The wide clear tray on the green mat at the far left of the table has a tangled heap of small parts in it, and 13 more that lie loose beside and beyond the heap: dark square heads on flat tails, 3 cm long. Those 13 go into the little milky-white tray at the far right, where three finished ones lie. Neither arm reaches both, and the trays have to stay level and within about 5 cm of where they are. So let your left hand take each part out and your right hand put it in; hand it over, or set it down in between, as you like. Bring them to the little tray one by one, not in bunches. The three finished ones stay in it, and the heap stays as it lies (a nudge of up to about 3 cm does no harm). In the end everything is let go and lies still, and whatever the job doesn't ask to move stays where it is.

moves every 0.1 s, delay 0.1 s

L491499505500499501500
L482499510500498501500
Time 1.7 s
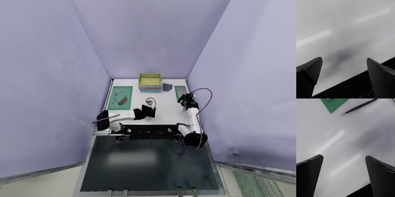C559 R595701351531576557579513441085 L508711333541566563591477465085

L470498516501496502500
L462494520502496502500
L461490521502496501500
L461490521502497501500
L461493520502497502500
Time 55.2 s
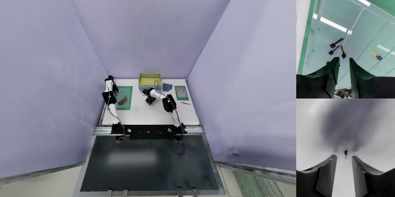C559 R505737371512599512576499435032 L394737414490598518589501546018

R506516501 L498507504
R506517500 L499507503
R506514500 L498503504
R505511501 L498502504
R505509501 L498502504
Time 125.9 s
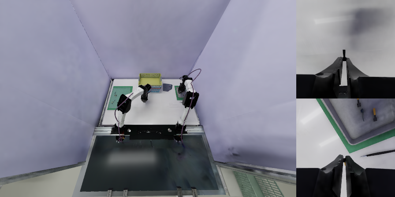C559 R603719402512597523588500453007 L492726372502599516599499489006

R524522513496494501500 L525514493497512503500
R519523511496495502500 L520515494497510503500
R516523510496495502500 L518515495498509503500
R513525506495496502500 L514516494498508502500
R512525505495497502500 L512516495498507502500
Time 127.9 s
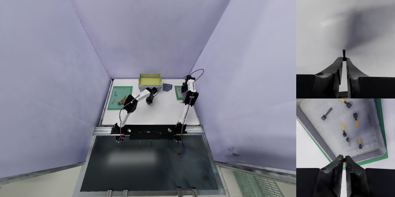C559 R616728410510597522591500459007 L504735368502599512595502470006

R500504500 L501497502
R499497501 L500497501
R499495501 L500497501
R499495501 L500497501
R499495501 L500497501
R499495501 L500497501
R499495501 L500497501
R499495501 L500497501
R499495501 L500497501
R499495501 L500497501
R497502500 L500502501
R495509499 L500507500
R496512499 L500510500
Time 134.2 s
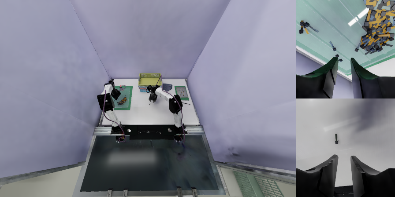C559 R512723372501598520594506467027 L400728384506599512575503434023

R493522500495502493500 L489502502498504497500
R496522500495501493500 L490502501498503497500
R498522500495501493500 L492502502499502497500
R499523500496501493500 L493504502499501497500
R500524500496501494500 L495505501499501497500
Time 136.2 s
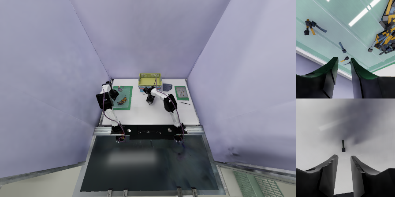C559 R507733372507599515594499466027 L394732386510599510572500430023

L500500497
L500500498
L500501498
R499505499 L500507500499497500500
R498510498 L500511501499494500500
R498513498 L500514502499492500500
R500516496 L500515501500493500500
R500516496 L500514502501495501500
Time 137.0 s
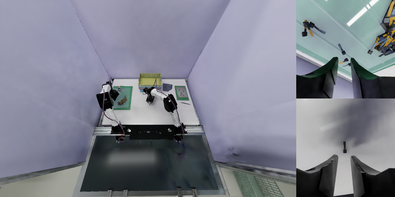C559 R506734372506599516594500466027 L394734386510599509574498432023

R501514497 L500511501501496501500
R501513497 L500513499500497501500
R501514497 L501514498
R502516496 L501515497
R502516496 L501516496
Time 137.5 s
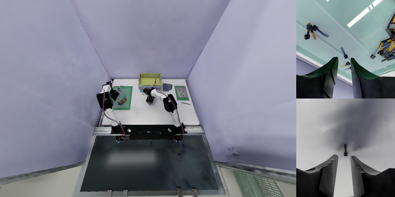C559 R506737373505598517594501466027 L394736387509599511575500434023

R502515496498500498500 L501513497
R502513496498501498500 L501511497
R502512495497501498500 L501509497
R502511495498500498500 L501508497
R502510496 L501508496
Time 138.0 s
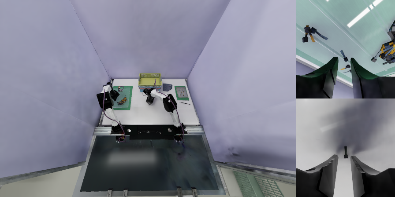C559 R506738373505598517594500466027 L394738387509599511575500434023

R502510496 L501508496
R502509496 L501507497
R503507496 L500504499
R502504498 L499504498
L499503498
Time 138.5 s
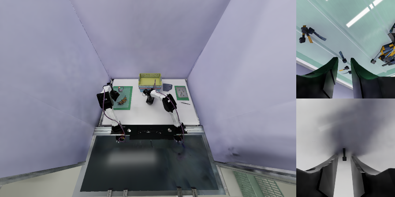C559 R506740372507599515594499466027 L394739386509599511576500436023

L500503498
L500503498
L500503498
L500503498
L501503498
L500503498
L500503498
R501501499499501500478 L500503498499501500483
R501501499499501500478 L501503498499501500483
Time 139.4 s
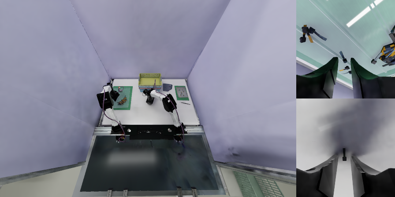C559 R506740372507599515594499466024 L393739387508599511577501436020

R502500499499500499485 L502503497499501499489
L503503495498501498500
L503503495498501498500
L504503495498501498500
R501493499 L504497495498501498500
R501487499 L504491495498501498500
R500482500 L504486495498501498500
R500477501 L503481495498501498500
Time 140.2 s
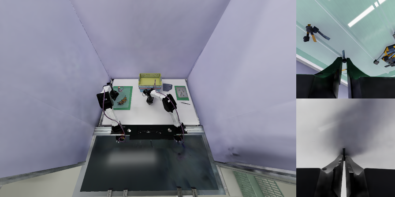C559 R506740371508599515594498466006 L393739387507599512577502436007

R498478503 L503481496
R498483503 L503482497
R499487502 L502482502
R499488502 L500482505
R498488503 L500482506503501500500
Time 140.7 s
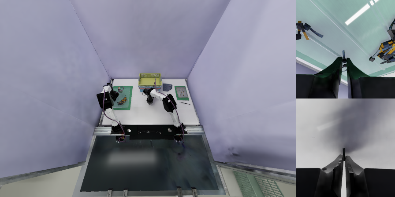C559 R507738371508599514594497466006 L393739385508599508577499436007

R498487503 L500482507503501500500
R497488503 L500484507503501500500
R498490503 L500487505
R499493502 L501492502
R500495501 L501494500
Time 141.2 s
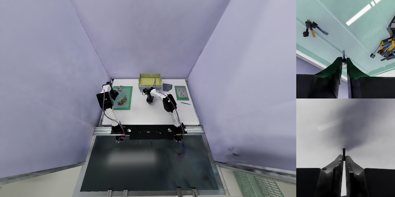C559 R506736371508599514594497466006 L393736386508599509577499436007

R499495501 L500495501
R499495501 L500495502
R499495501 L500497502
R499496501
R499496501
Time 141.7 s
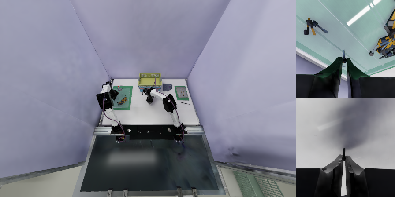C559 R506736371508599514594497466006 L393734386509599510577500436007

R499496501
R499496501
R499497501
hold
hold
hold
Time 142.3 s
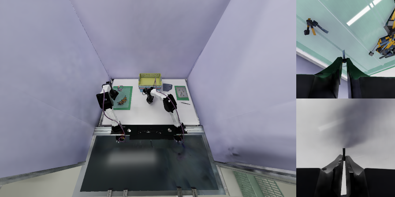C559 R506735372507599515594498466006 L393734386509599510577500436007

hold
R506494500 L505495498
R513487499 L511488497
R526483498501500500500 L523485494
R538483494501499499500 L534483493
R548491492500498498500 L542488490
R549498493500497497500 L544496484498498499500
R547503497501496497500 L543503482496497499500
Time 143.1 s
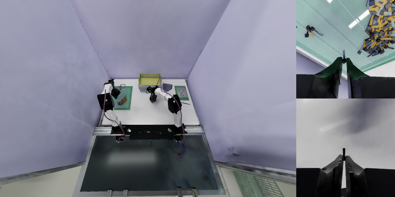C559 R517726370506598517594500465006 L403727386508599513575503434007

R545506500501495497500 L542505482496496499500
R546506503502495498500 L541505487497496500500
R545505505502495498500 L541504487498496500500
R545506507502495498500 L540504489499496501500
R544506508502494498500 L539505490499495501500
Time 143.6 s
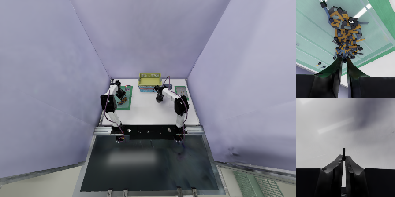C559 R535724371507598519594500466006 L420726381510599510574499433007

R544508509501494497500 L539506491500495502505
R544508508501494497500 L538507491500495502500
R542508511501494498500 L538508491500495502500
R542509511501494498500 L537506492500495502500
R540508514501494499500 L537506493500495502500
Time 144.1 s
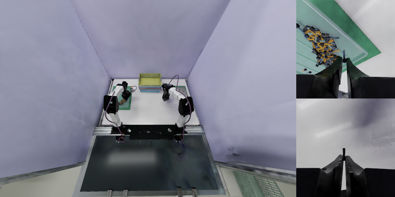C559 R553722375508597523594500466006 L436726378511599510574499432007

R539509515501493499500 L537507492500495502500
R538509517500493499500 L537507492500495502500
R536508519501493499500 L537507493500495503500
R535508523501493500500 L537507494500495503500
R533507529502493500500 L538507497501495503500
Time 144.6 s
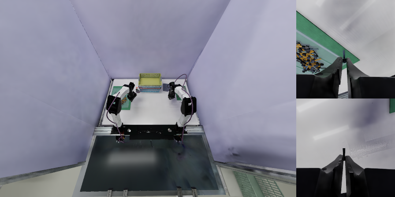C559 R570721380509596525595499468006 L452726374511599509573498432007

R533510533501493500500 L539507499501495502500
R532514533500493500500 L539507501501494502500
R531516532499494500500 L539510501500494503500
R531516531499494500500 L539513500499495503500
R531516531499494500500 L538514499499495503500
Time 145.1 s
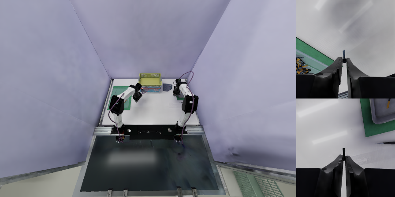C559 R585719392509595530596500470006 L469724372512599511574499432007

R531517530499494500500 L538514498498495504500
R531519529498494500500 L537513497498495504500
R530520529497494501500 L538514498498495504500
R529521530497494501500 L536515496498495504500
R528522529497494501500 L535516496498495505500
